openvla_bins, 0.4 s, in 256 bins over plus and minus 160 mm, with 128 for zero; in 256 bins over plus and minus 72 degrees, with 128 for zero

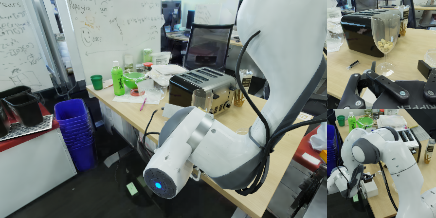R 123 58 618, 39 -23 89, 91 23 -33, 88. Camera 512, 1 -84 -54

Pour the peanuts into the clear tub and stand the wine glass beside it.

128 128 128 128 128 128 255
